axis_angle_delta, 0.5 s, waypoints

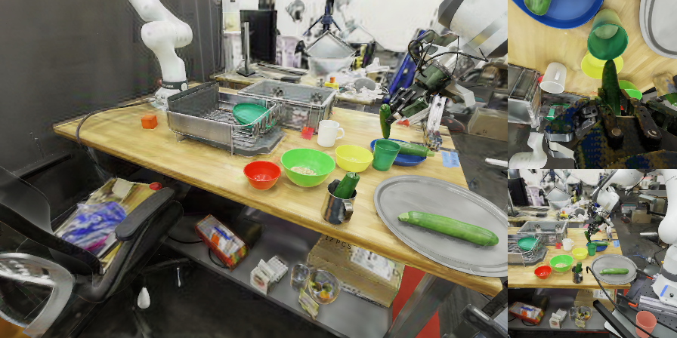R 626 -162 177, 29 52 -80, -86 51 1, 28. Camera 186 519 444, 74 -39 -55, -45 -89 2

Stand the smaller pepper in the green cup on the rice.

position: 0.1 -0.6 -2.3; rotation: 0.92 -0.25 0.29 0.7
